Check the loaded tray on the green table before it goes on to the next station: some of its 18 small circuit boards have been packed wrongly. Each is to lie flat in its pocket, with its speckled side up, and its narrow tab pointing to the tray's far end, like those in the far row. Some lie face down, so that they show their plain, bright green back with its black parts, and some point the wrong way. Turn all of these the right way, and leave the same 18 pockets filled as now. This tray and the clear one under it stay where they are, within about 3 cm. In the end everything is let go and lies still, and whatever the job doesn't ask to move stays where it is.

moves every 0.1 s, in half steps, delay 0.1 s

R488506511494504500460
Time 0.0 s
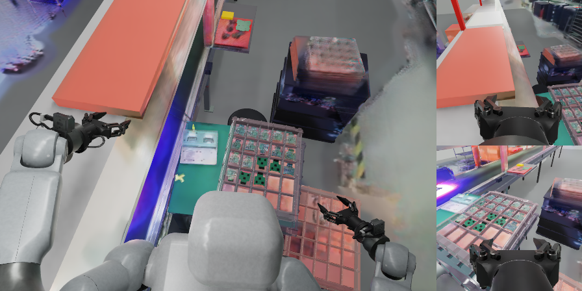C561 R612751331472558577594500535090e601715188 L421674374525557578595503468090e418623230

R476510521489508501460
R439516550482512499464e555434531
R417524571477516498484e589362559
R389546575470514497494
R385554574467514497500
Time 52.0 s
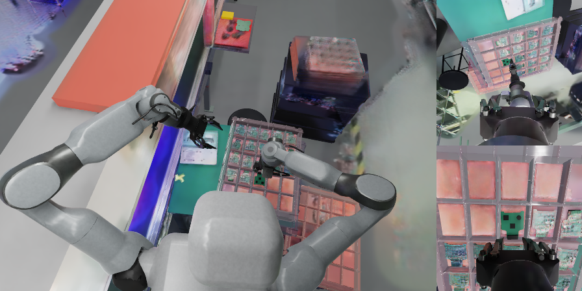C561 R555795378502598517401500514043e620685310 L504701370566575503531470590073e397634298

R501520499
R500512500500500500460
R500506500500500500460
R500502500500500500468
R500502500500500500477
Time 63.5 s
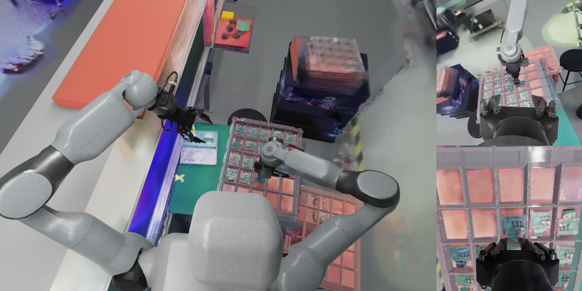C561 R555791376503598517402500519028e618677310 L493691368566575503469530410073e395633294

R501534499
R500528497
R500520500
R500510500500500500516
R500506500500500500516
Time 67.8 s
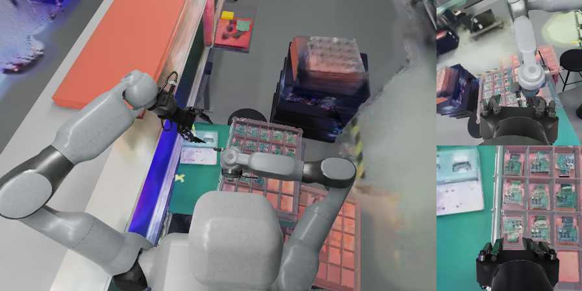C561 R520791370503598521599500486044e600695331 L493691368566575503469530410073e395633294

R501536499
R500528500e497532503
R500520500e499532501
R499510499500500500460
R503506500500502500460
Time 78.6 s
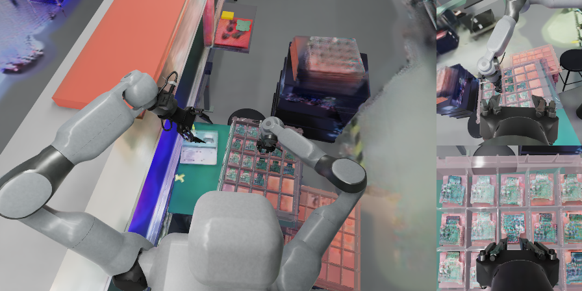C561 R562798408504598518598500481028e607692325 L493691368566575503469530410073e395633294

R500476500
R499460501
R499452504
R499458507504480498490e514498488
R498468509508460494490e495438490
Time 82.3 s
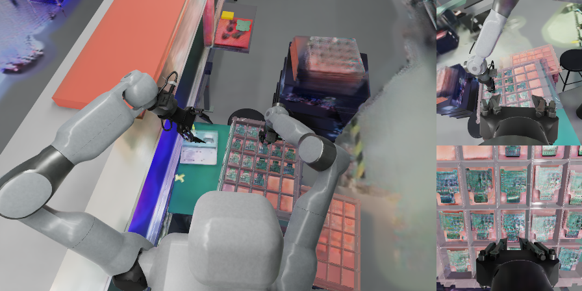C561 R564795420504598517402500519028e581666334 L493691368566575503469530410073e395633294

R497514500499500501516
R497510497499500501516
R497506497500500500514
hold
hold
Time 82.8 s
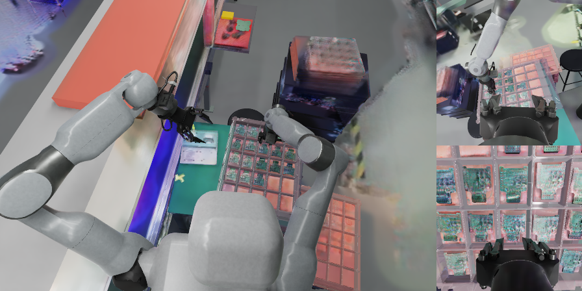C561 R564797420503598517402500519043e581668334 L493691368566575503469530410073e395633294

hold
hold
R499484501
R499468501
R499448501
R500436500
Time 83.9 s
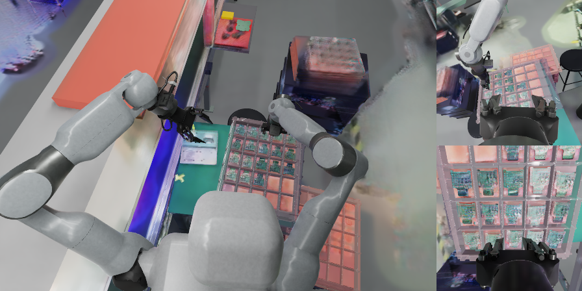C561 R565772420505596527402500519043e586654324 L493691368566575503469530410073e395633294

R508458491511500499500
R507484495
R503496497
hold
hold
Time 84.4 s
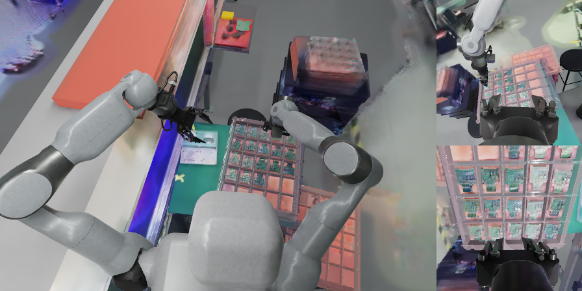C561 R566765419506594533402500518043e589648318 L493691368566575503469530410073e395633294

hold
hold
hold
hold
hold
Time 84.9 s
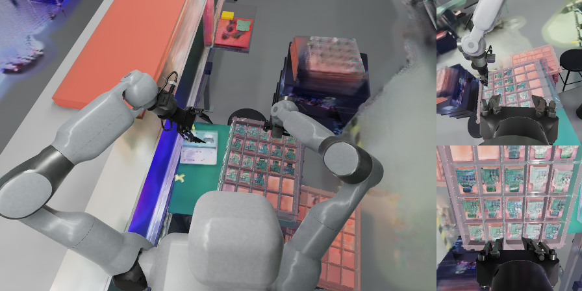C561 R566765419506594533402500519043e590648318 L493691368566575503469530410073e395633294

hold
hold
hold
hold
hold
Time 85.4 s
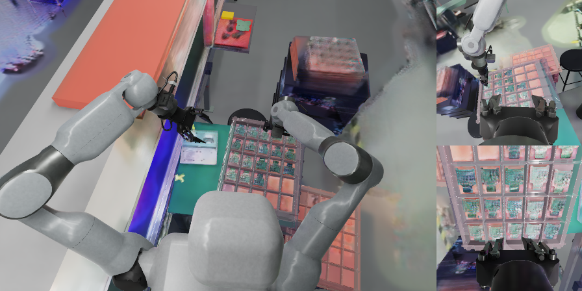C561 R566765419506594533402500519043e590648318 L493691368566575503469530410073e395633294

done
